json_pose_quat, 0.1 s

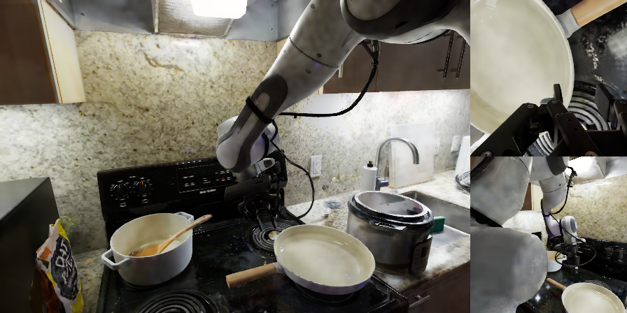R 547 52 189, -23 -25 -94, 60 72 -34, 40. Camera 5 430 584, 86 -44 -25, -46 -89 -3
{"arm": {"position": [0.547, 0.052, 0.189], "rotation": [0.066, -0.338, -0.925, 0.159], "gripper": 0.040}}

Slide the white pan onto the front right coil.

{"arm": {"position": [0.556, 0.052, 0.190], "rotation": [0.054, -0.328, -0.931, 0.152]}}
